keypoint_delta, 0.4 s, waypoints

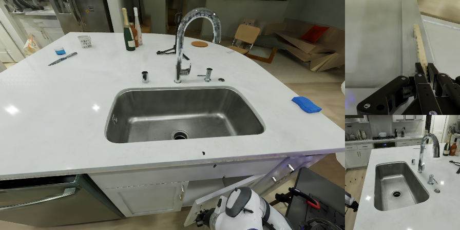R 171 776 158, -14 91 38, -94 0 -34, 13. Camera 1277, 2 69 73, 100 -3 0

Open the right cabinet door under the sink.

R500500501489500497509500504
